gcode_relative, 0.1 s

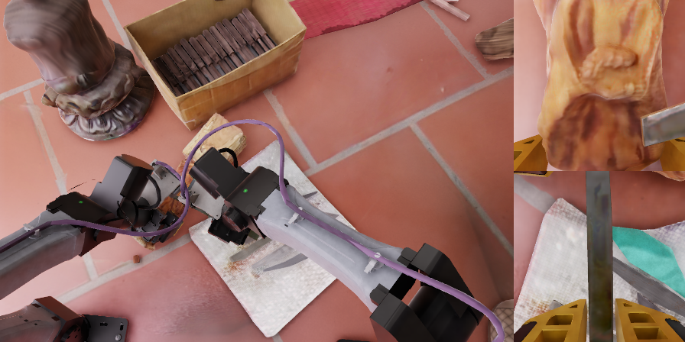R 226 25 76, 6 24 -97, 93 -36 -3, 14. L 250 172 31, 34 -23 -91, -57 -82 0, 67. Camera 49 -37 793, 37 2 -93, 9 -100 1

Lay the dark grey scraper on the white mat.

T1 G91 G1 X2.9 Y5.9 Z4.9 A-0.4 B0.0 C-0.7 S10.6
T2 G91 G1 X0.0 Y0.0 Z0.0 A0.0 B0.0 C0.0 S26.5
